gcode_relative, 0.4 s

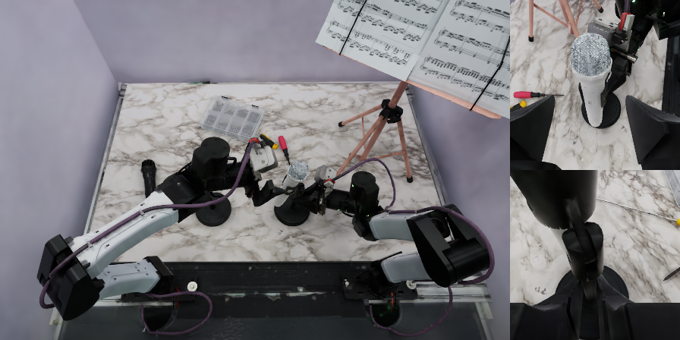R 234 -85 95, 32 93 -18, 95 -32 0, 15. L 213 -13 267, 28 -93 -25, -96 -26 -9, 77. Camera -169 47 963, 50 -1 -87, -1 -100 0

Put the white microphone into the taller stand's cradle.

T1 G91 G1 X-1.3 Y0.8 Z0.3 A0.1 B0.0 C0.5 S0.0
T2 G91 G1 X7.7 Y-31.5 Z-9.8 A-1.0 B0.0 C-0.1 S76.8
